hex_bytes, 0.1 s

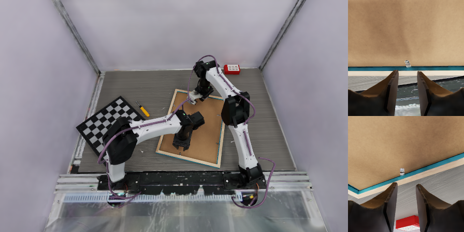R 168 799 600, -1 100 1, -73 -2 69, 27. L 17 799 273, 2 100 7, 97 0 -24, 26. Camera 856, -2 87 50, 100 2 0

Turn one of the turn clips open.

8077FD8068067F97FCB34800800800800800800B40
